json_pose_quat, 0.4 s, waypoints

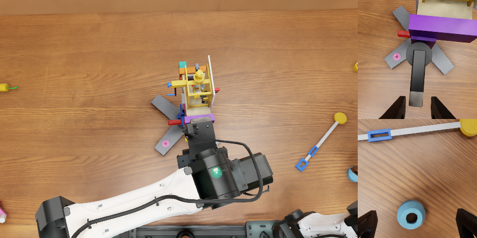R 181 -481 93, 34 13 -93, 60 -80 10, 77. L 183 -11 231, 55 10 -83, 18 -98 0, 25. Camera 21 36 913, 34 -1 -94, -2 -100 0
{"right": {"position": [0.181, -0.481, 0.093], "rotation": [0.008, -0.929, -0.320, -0.184], "gripper": 0.077}, "left": {"position": [0.183, -0.011, 0.231], "rotation": [0.028, -0.953, -0.084, -0.291], "gripper": 0.025}}

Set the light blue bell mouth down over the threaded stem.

{"right": {"position": [0.157, -0.502, 0.077], "rotation": [0.027, -0.941, -0.309, -0.135], "gripper": 0.078}}
